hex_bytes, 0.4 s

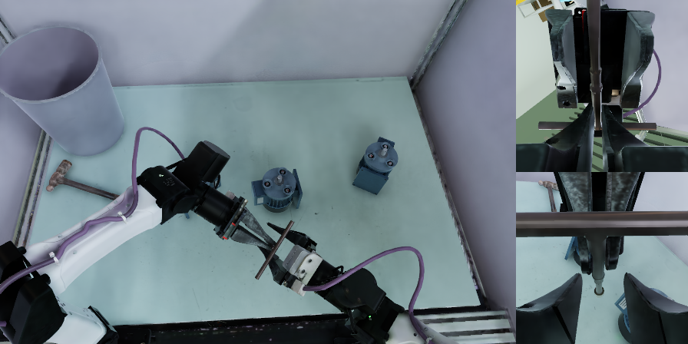R 29 699 233, -82 -9 56, 55 -39 74, 40. L 32 650 203, 83 36 -42, 54 -37 76, 7. Camera 926, 2 88 47, 100 -2 0

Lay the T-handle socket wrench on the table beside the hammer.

8028068018008008008FA8057FD7FC7EB7FB806FFF
